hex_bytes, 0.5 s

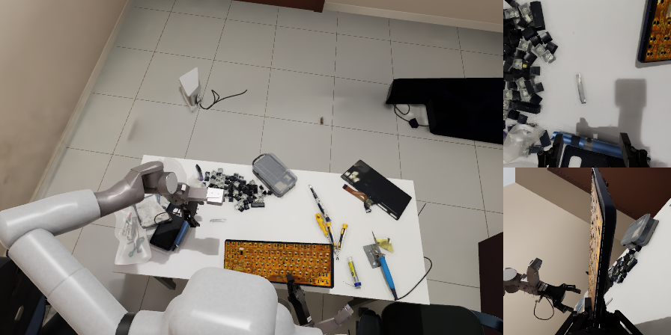R 136 1087 192, -31 -14 94, 40 88 26, 7. L -158 1105 399, 30 95 -3, -12 1 -99, 69. Camera 1215, 2 89 46, 100 -2 0

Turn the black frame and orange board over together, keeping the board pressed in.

9546858EB8C883450BFFF6837FE7688017FC7FE019
